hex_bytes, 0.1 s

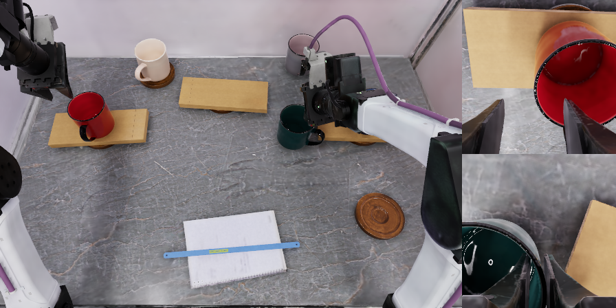R 193 650 479, -20 74 65, 96 0 29, 9. L -396 559 476, -3 92 39, 100 0 9, 40. Camera 718, 0 87 49, 100 1 0

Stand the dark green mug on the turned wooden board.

800800800800800800FFF800800800800800800845
